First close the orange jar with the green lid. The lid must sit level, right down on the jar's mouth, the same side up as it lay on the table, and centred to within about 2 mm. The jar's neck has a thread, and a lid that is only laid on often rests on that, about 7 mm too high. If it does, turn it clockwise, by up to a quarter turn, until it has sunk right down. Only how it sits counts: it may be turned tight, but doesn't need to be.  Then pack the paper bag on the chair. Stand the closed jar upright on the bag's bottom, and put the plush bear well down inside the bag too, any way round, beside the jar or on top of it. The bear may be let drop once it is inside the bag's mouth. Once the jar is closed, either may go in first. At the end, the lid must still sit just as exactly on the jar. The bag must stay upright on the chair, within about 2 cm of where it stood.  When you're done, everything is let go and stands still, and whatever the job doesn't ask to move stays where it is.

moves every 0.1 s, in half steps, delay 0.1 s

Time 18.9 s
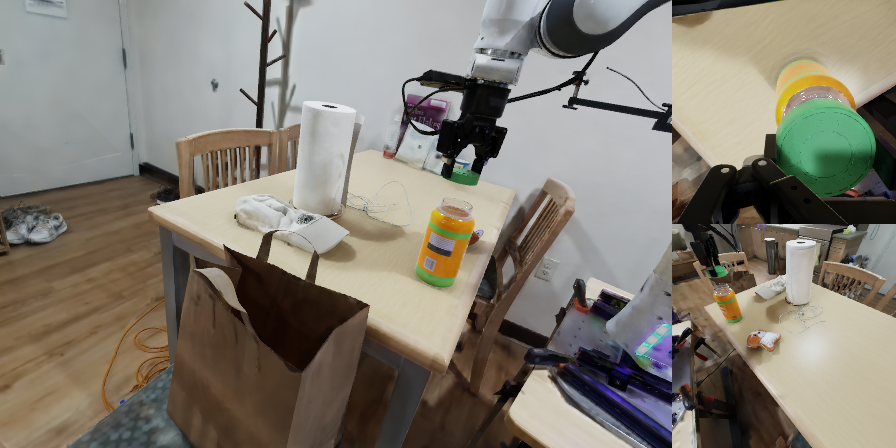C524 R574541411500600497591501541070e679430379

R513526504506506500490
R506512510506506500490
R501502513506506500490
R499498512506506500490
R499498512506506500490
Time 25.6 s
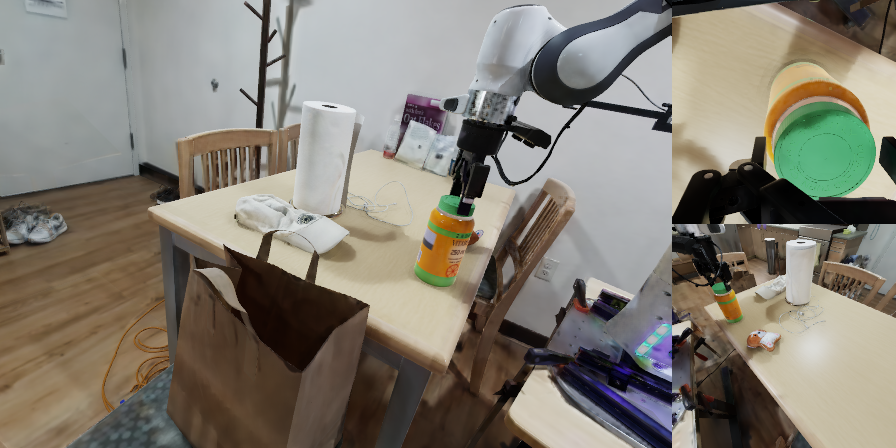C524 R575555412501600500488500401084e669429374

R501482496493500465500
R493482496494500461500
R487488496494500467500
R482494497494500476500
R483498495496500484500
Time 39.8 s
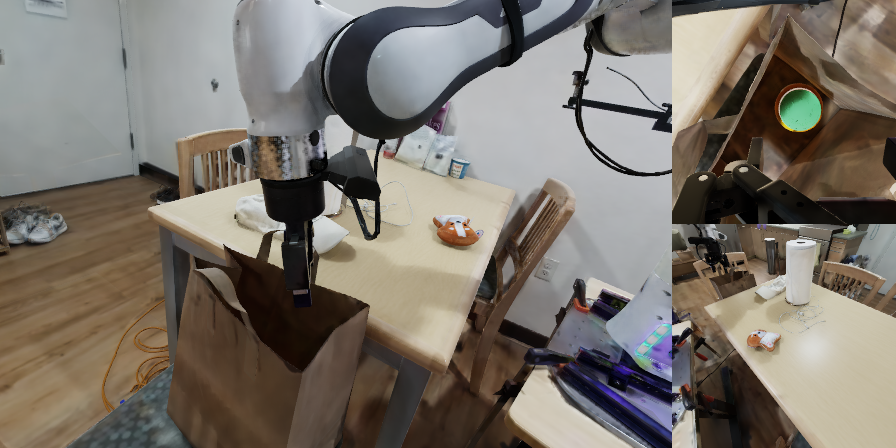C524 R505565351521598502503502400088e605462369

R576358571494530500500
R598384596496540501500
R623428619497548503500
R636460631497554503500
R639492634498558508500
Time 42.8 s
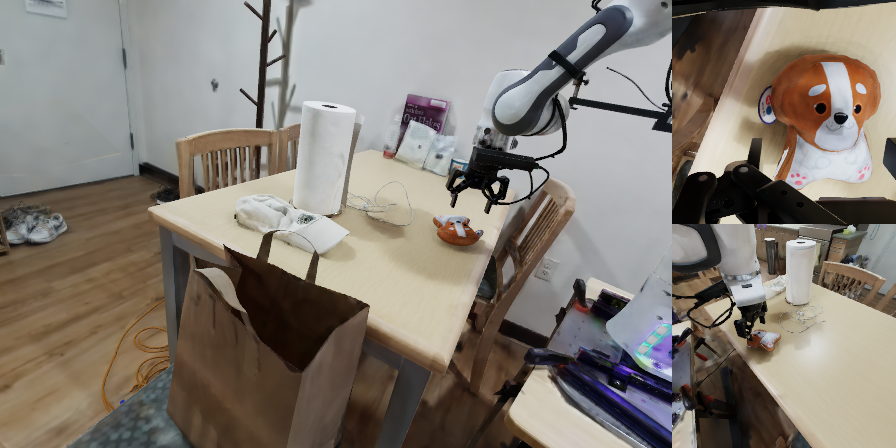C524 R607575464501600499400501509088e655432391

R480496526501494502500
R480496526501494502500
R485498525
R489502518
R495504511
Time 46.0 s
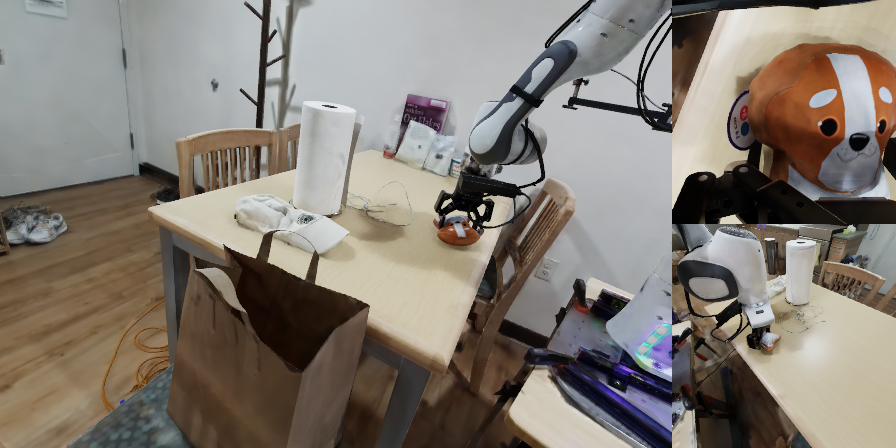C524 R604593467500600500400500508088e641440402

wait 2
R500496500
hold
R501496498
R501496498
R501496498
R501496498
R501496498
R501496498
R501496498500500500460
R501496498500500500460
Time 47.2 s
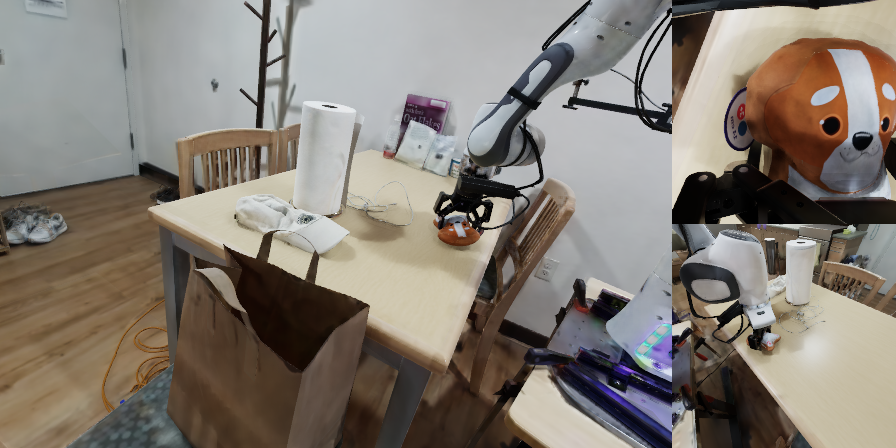C524 R604593468500600500400500507086e640440402

R501498498500500500460
R501498496500500500460
R503500497498500499460
R503500497498500499460
R503500497498500499460
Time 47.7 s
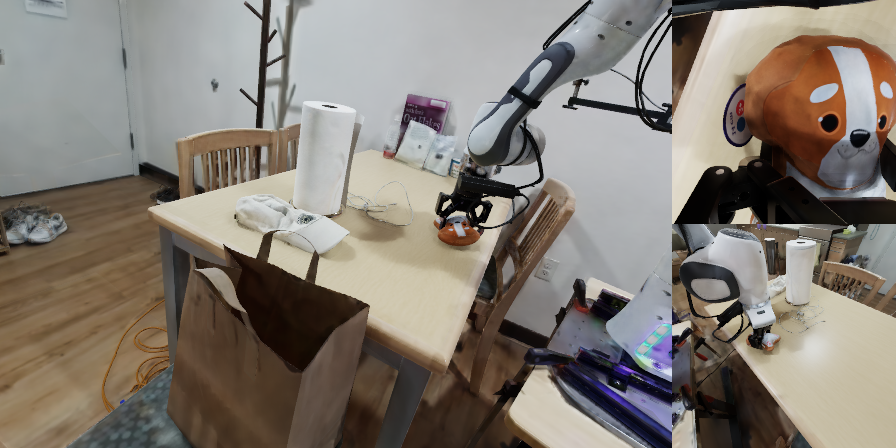C524 R604593468500600501400500507074e640440402

R503500497
R503500497
R503500497
hold
R501478496
R499456496
R489420489
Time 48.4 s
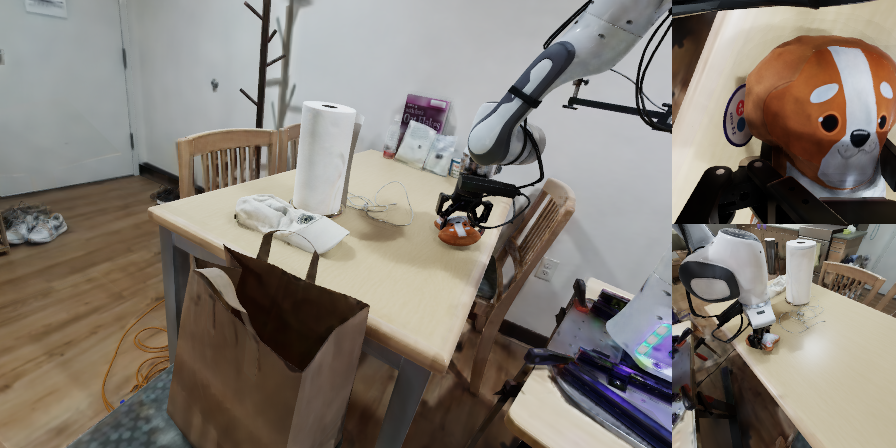C524 R604592467500600499400500508074e643439400

R481392480
R452376449504498499490
R431370421504494499490
R406392389504488499490
R394418371504484501490
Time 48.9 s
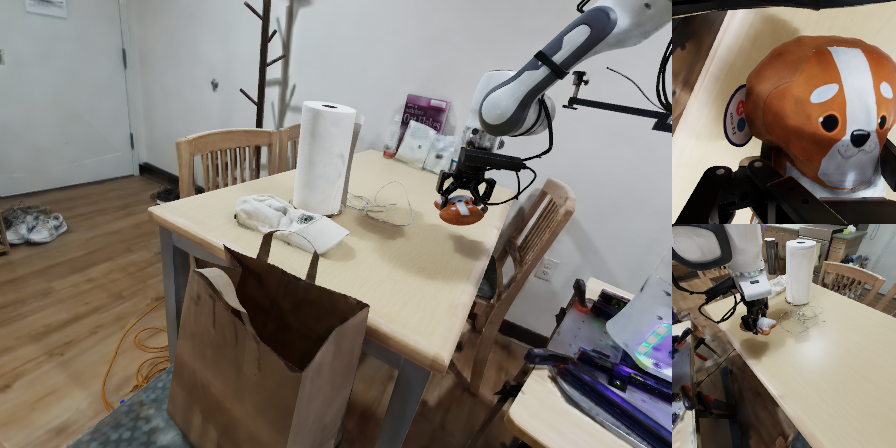C524 R593570457500600499400500501074e653433389

R386444363504478499490
R385462362502476499490
R383472366503474497490
R380474371505472497490
R374472376504470499490
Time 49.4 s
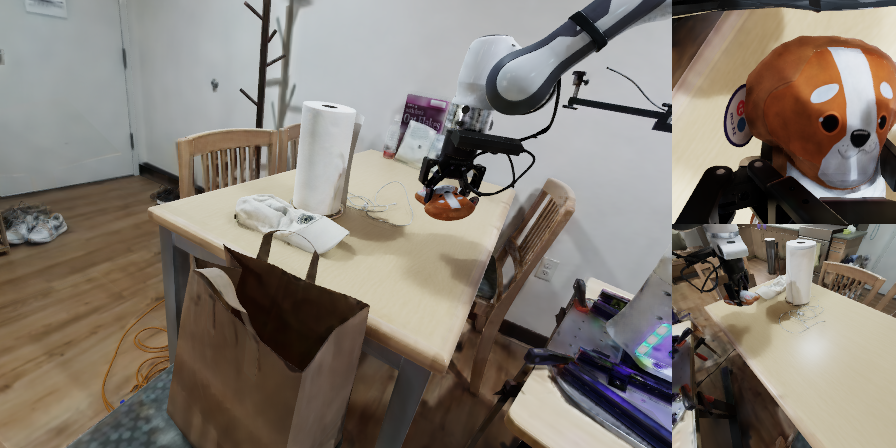C524 R573563432499600498401499484074e656430381

R370470377504468499490
R366470378502468499490
R362474377503468497490
R357480378503470497490
R354486375501470496490
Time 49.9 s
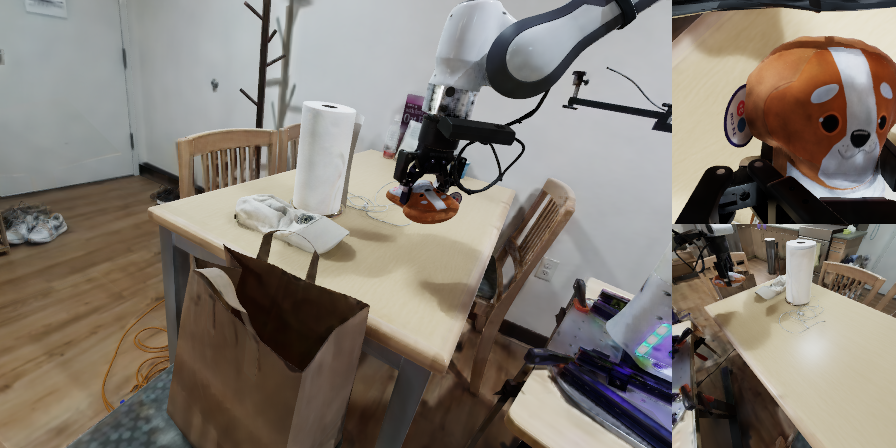C524 R551555406499600499408498461074e651431377

R352488374501472496490
R350490374501472496490
R348490373503476497490
R346490374503476497490
R351492380503480497490
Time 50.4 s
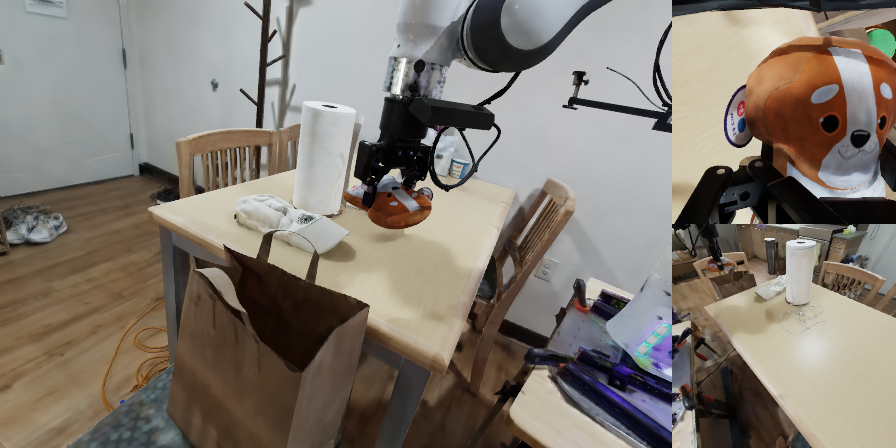C524 R528548380499600498418498442074e639435375

R354496383503484497490
R365502396505492497490
R373508405
R387516419
R399522431
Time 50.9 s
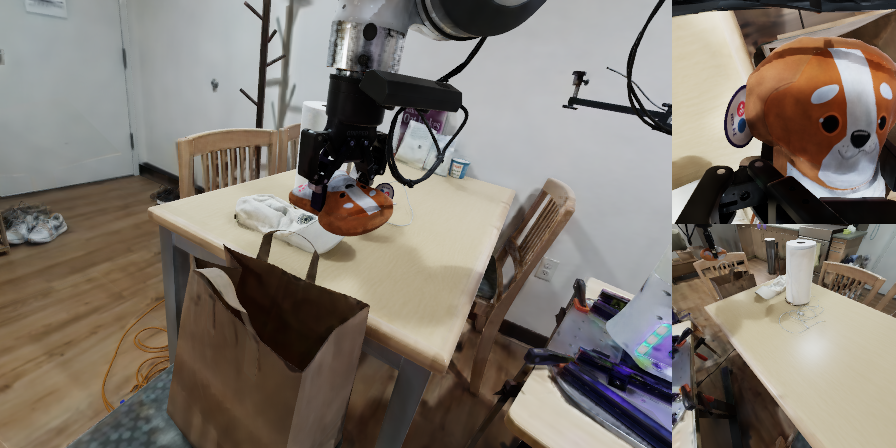C524 R509544360500600498424499435073e624443372

R418530450
R433538463504504499490
R452536478504504499490
R464530488504506499490
R473522493504506501490
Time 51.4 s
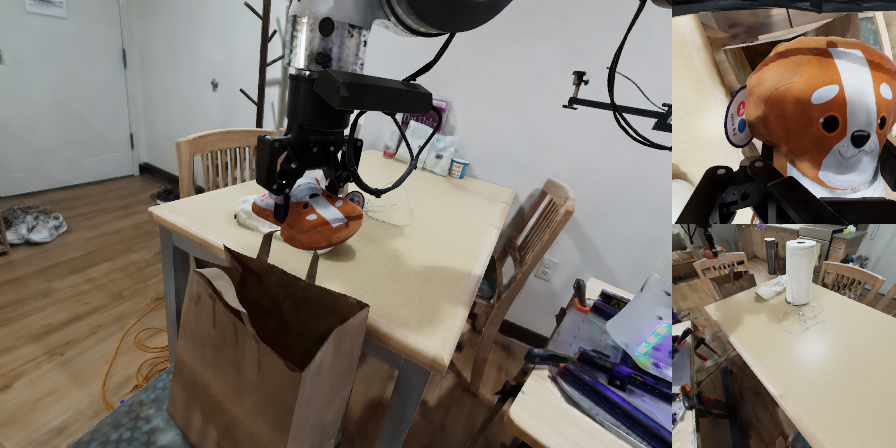C524 R501546353500600498424499435073e616449370

R478518496504506501490
R481518495504506501490
R483518495504504499490
R485518494
R489516495
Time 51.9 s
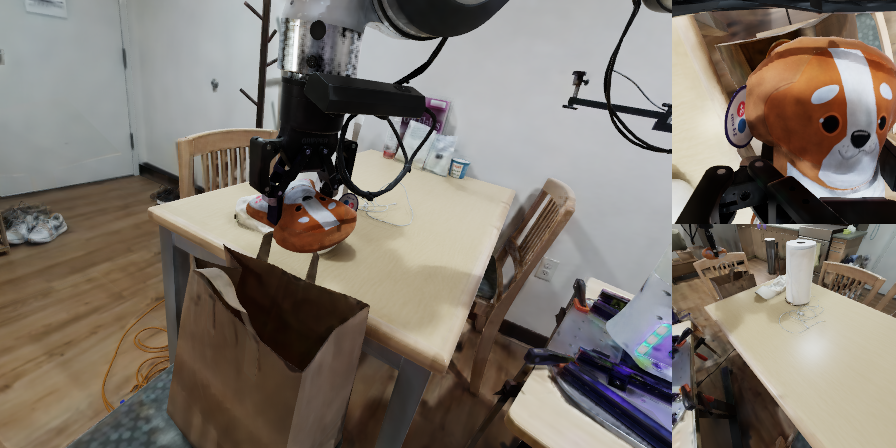C524 R499547353500600499423500436073e614451370

R492510498
R496502499
R499496502
R502494501
R504496501
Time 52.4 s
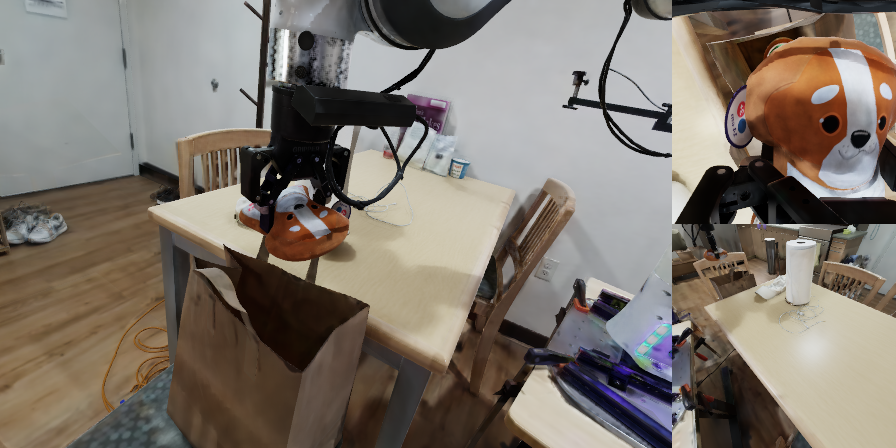C524 R497549353500600500423500436073e612453369

R506498502
R506498502
R506498502
R506498502
R506498502
R506498502
R506520502
R506540502
R504572501
R498598501
R491620502
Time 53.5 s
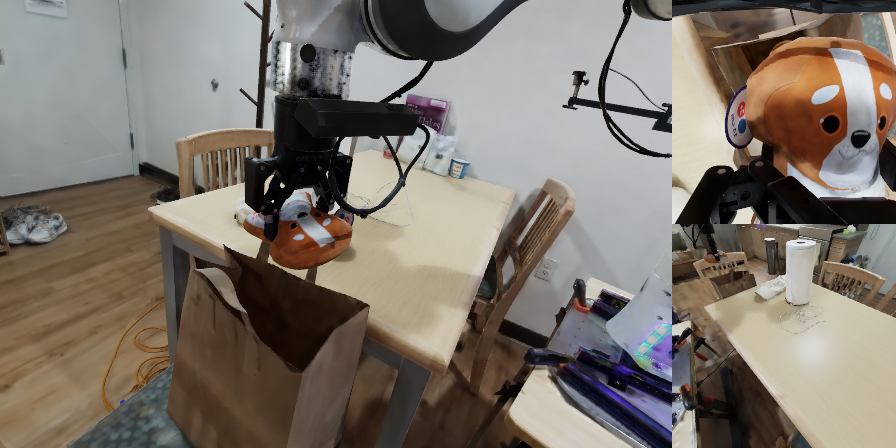C524 R499555352502600500423502436073e611454369

R489634503
R489632503
R486624505
R487608503500502506490
R487594503500502506490
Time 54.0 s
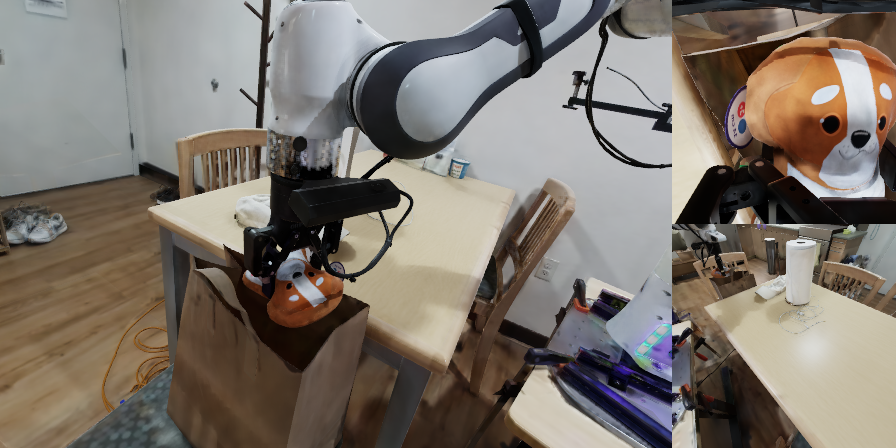C524 R500577352502600500423502436073e605460370

R487580503500502506490
R487570503501502504490
R487558503
R487550503503502505490
R485534502503502505490
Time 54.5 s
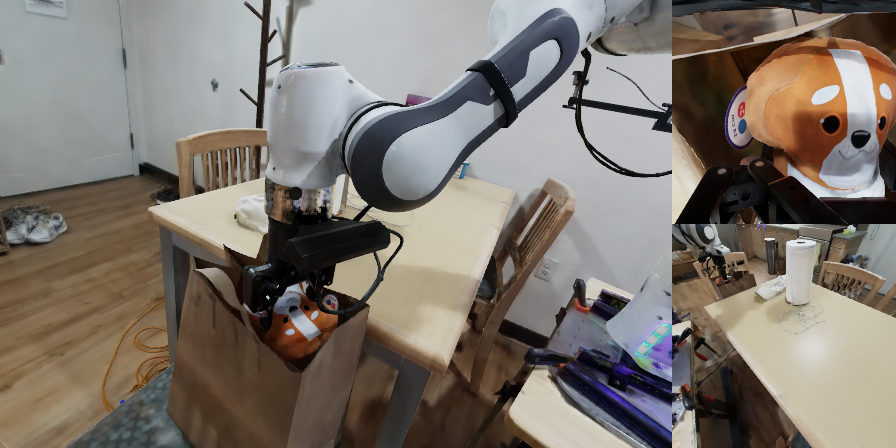C524 R500589353502600499423501436073e602465370

R485522502503502505490
R483514502503502505490
R483510502503502505490
R483508502500502506490
R483508502500502506490
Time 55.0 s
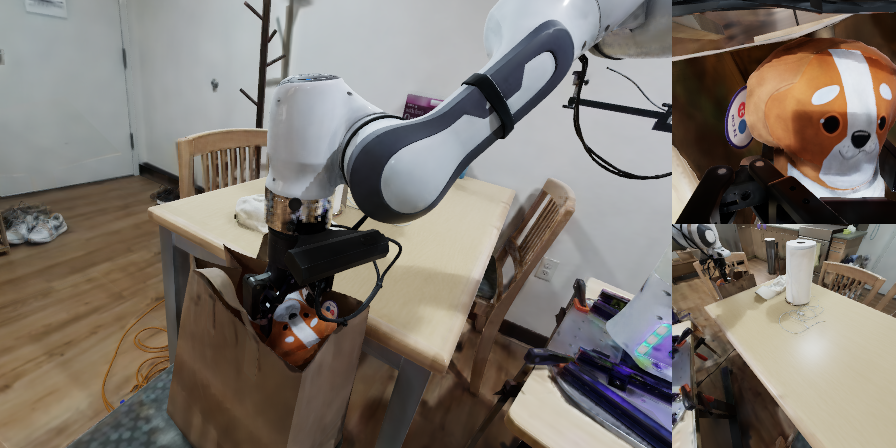C524 R500591353502600500423501436073e601467369

R487510503
R491508502
R494506498
R496502499
hold
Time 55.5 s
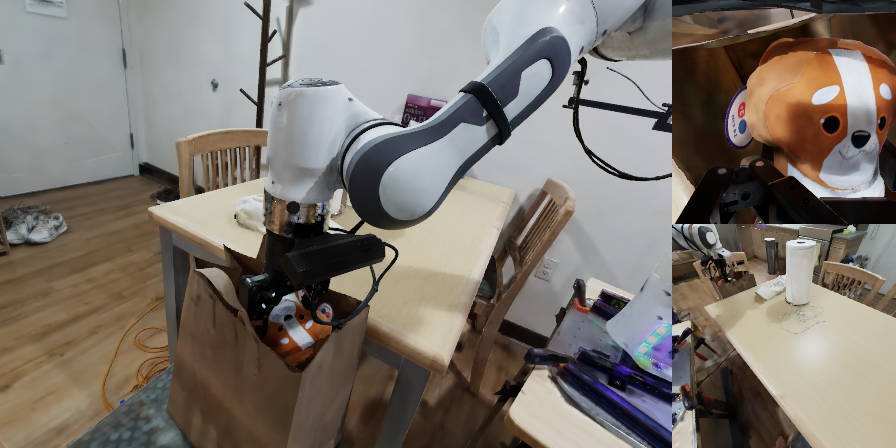C524 R498592353500600500423500436072e601467369

hold
hold
hold
R502500499501500498515
R502500499501500498515
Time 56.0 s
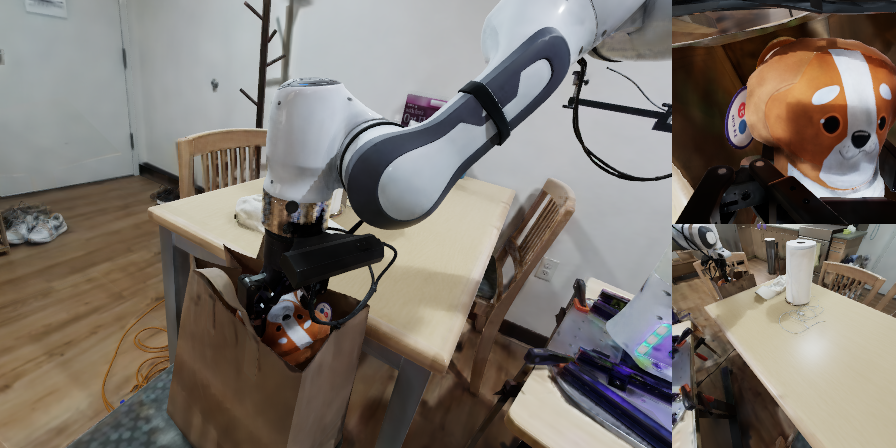C524 R498592353499600500423499436072e600468369

R502498499501500498515
R502498501501500498510
R502480501
R504462501
R504430501
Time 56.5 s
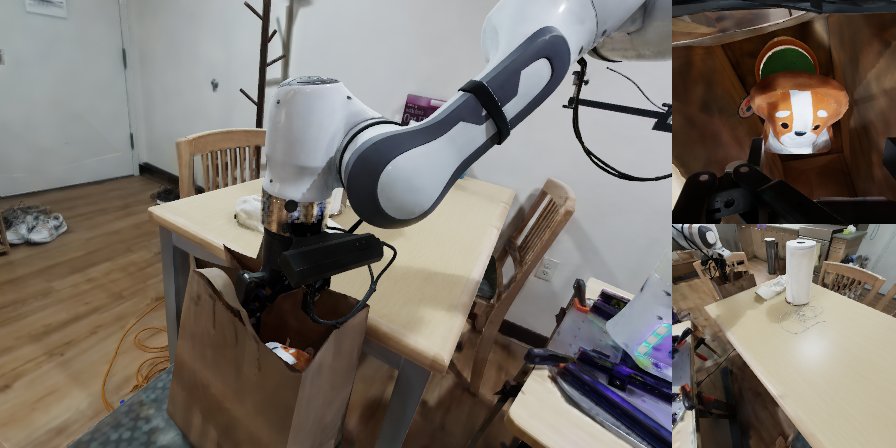C524 R497591353499600500423499436087e601467369

R508400500
R513368499
R517346498
R519344497
R522352496
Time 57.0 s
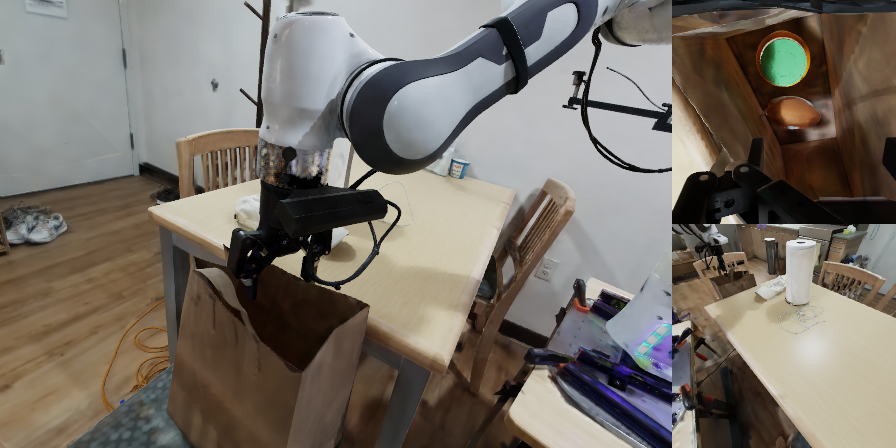C524 R495570353499600501423500437087e606461369

R522374496
R520392495
R518416495
R516432494
R516458494
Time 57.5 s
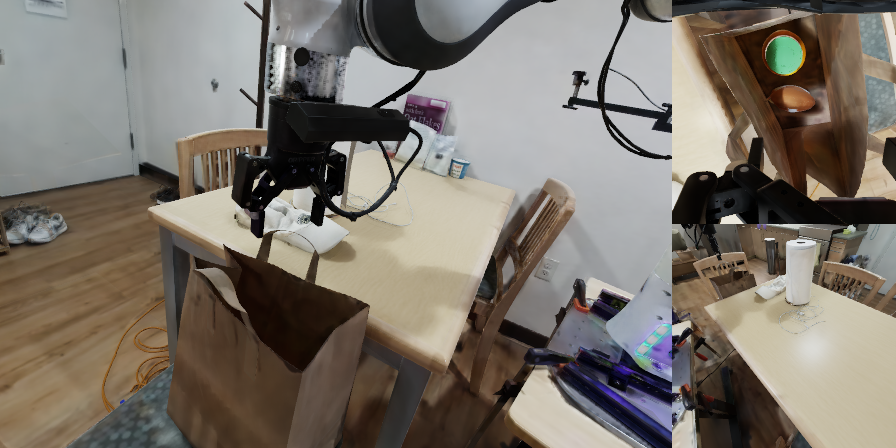C524 R496550354499600502422500438087e611454369

R514476494
R514490494
R514494494
R514494494
R514494494
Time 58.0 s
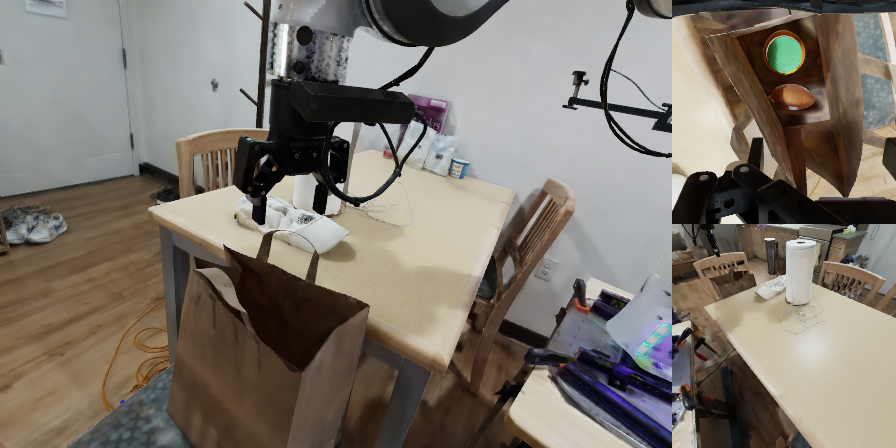C524 R496548354499600502422500438087e612453369

R512494495
R509494498
R508494500
R505498504
R505500504
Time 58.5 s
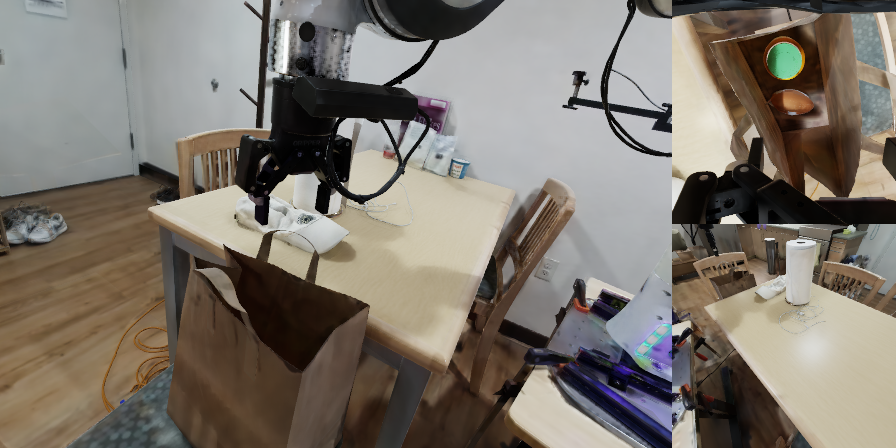C524 R497547353500600500423500436087e613452369

R506502502
R504504499
hold
hold
hold
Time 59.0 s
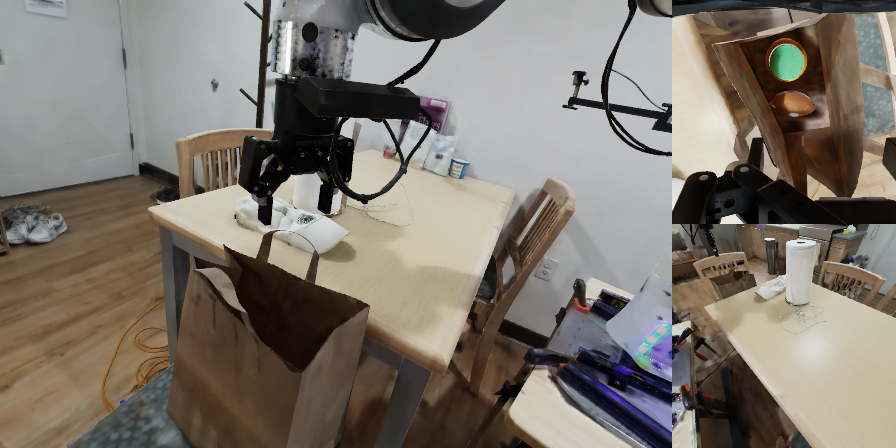C524 R498547353501600500423501436087e613452369

hold
hold
hold
hold
hold
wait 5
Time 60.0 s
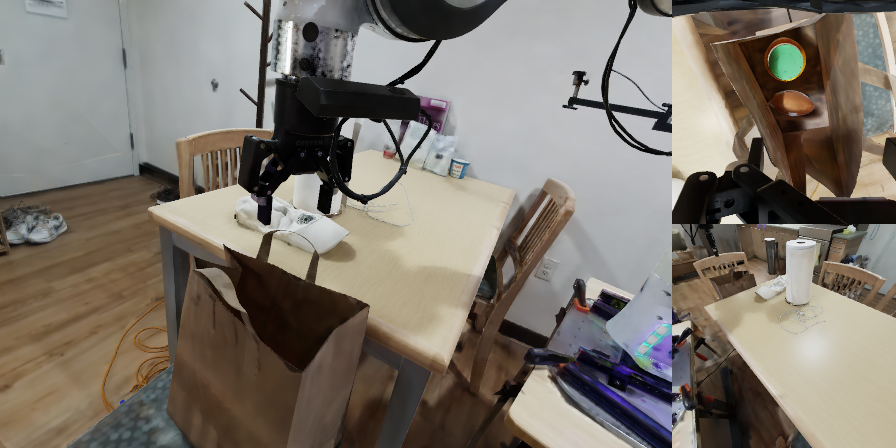C524 R498547353500600500423500436087e613452369

hold
hold
hold
hold
hold
